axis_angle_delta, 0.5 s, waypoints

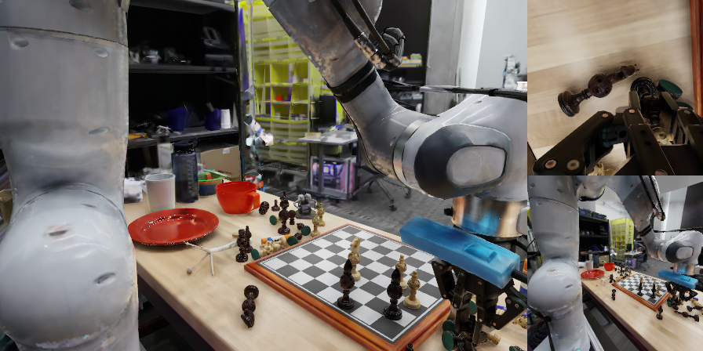R 451 -240 57, 1 0 -100, 24 97 0, 21. Camera -67 -381 409, 63 73 -25, 76 -66 -1

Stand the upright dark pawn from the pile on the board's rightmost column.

position: 4.2 3.5 6.6; rotation: -0.28 0.96 0.02 1.0; gripper: 0.0
